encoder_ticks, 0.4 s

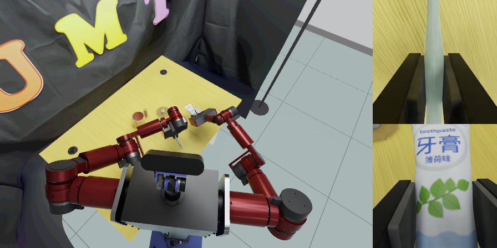R joints 157 -104 42 38 -142 53 1, 584 -53 129, 54 42 -73, 62 -78 0, 32. L joints -135 -122 146 -48 -22 96 -97, 443 62 94, 3 -1 -100, 57 -82 2, 10. Camera -141 -43 1209, 52 3 -85, 10 -99 2
3830,867,2524,2479,430,2655,2062,32,510,664,3711,1502,1801,3138,946,10

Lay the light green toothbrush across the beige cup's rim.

3830,867,2524,2479,430,2655,2062,26,500,680,3637,1489,1844,3153,851,4
